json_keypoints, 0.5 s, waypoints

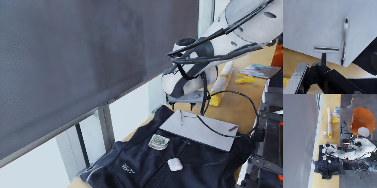R 664 -83 90, 16 -30 -94, 88 47 1, 76. Camera 338 604 514, 58 -71 -41, -79 -60 -7
{"arm": {"points": [644.4, -47.8, 202.9, 621.8, -106.1, 89.8, 706.5, -60.6, 90.3]}}

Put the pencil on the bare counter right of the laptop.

{"arm": {"points": [649.7, -54.3, 160.6, 645.9, -102.9, 47.8, 692.2, -78.3, 47.9]}}
